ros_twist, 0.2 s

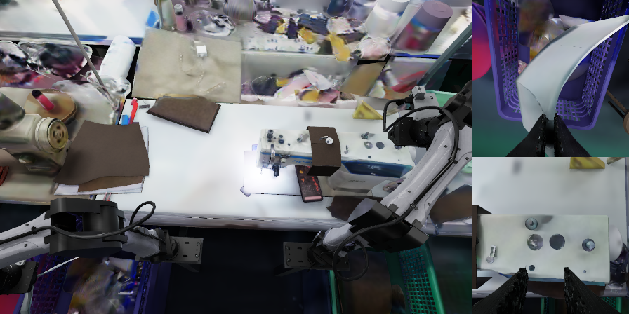R 266 -383 331, 47 0 -88, 0 -100 0, 33. L -109 547 151, -1 8 -100, 7 -99 -8, 9. Camera -118 38 888, 47 0 -88, 4 -100 2

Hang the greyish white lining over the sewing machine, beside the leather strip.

right_twist: {linear: {x: -0.003, y: 0.000, z: -0.002}, angular: {x: 0.00, y: 0.00, z: 0.00}}
right_gripper: {position: 0.033}
left_twist: {linear: {x: 0.219, y: -0.025, z: 0.138}, angular: {x: 0.28, y: -0.11, z: 0.01}}
left_gripper: {position: 0.000}
